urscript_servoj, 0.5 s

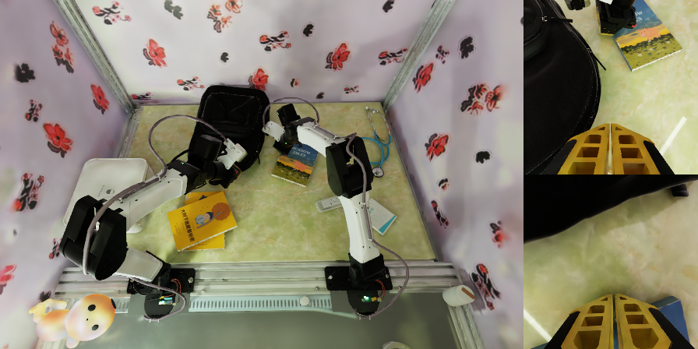R joints 23 135 105 -34 -3 -35, 509 -88 13, 38 21 -90, 81 -55 21, 0. L joints -31 86 54 -16 13 13, 329 77 120, 46 -51 -73, -74 -67 1, 0. Camera -116 0 846, 51 -1 -86, -1 -100 0
servoj([0.3953, 2.3491, 1.8289, -0.5960, -0.0536, -0.6118]) # right
rq_move(255) # right
servoj([-0.5334, 1.4977, 0.9390, -0.2800, 0.2241, 0.2317]) # left
rq_move(255) # left

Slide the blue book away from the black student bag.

servoj([0.3490, 2.2406, 1.6742, -0.6639, -0.0130, -0.6655]) # right
